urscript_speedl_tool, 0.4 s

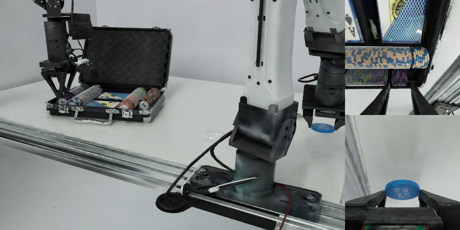R 345 268 738, 19 85 49, -94 1 35, 49. L -312 255 959, 2 100 -2, -19 -1 -98, 41. Camera 318, 0 32 95, 100 -1 0

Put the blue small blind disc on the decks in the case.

speedl(in_tool([-0.002, -0.001, -0.001, 0.00, -0.01, 0.00]), a=5) # right
rq_move(137) # right
speedl(in_tool([0.000, 0.000, -0.002, 0.00, 0.00, 0.00]), a=5) # left
rq_move(145) # left
